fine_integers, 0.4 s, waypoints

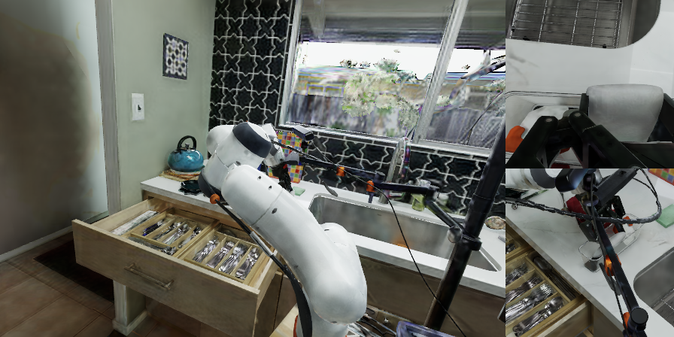R 479 367 331, 29 -39 -87, -90 -41 -12, 67. Camera -484 -111 747, 77 57 -28, 62 -78 11
47859,36744,33109,23997,-15981,7149,6725

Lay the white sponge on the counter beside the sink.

47760,36720,33145,24001,-15991,7168,2396
